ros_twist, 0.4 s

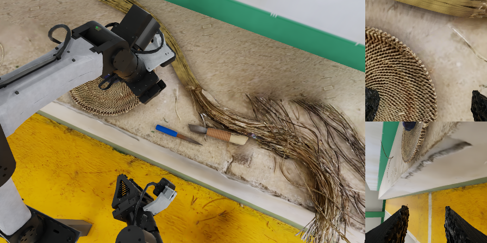R 187 161 47, 61 72 -33, 0 -42 -91, 36. L 429 223 83, 28 -7 -96, -46 -89 -7, 87. Camera 153 2 749, 30 13 -94, 40 -92 0

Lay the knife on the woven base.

right_twist: {linear: {x: 0.000, y: 0.000, z: 0.000}, angular: {x: 0.00, y: 0.00, z: 0.00}}
right_gripper: {position: 0.036}
left_twist: {linear: {x: -0.012, y: -0.109, z: 0.004}, angular: {x: 0.08, y: 0.00, z: -0.46}}
left_gripper: {position: 0.088}
